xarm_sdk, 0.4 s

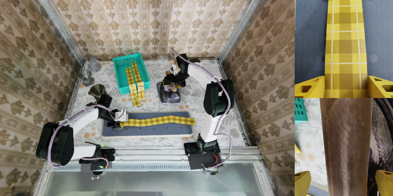R 390 -172 104, 14 36 -92, 5 -93 -36, 75. L 185 162 34, -3 -50 -87, -100 5 1, 44. Camera -124 1 852, 50 -1 -87, -7 -100 -3
right.set_servo_cartesian([389.6, -171.9, 104.1, -158.9, -8.4, -0.4])
right.set_gripper_position(689)
left.set_servo_cartesian([184.8, 161.6, 33.5, 179.4, -29.8, -92.4])
left.set_gripper_position(403)

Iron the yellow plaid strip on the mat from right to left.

right.set_servo_cartesian([390.5, -173.1, 106.6, -158.8, -8.9, -0.6])
right.set_gripper_position(687)
left.set_gripper_position(31)
